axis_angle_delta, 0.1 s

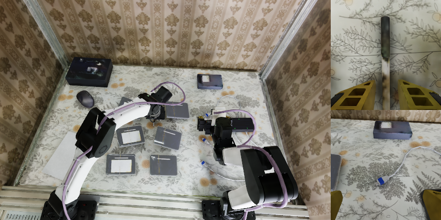R 376 -278 83, 89 -2 -45, -1 -100 3, 93. L 434 -11 14, 39 -1 -92, -7 -100 -2, 23. Camera -83 -50 884, 53 -1 -85, 0 -100 1

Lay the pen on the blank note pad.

right position: 0.0 0.0 0.0
left gripper: 0.0
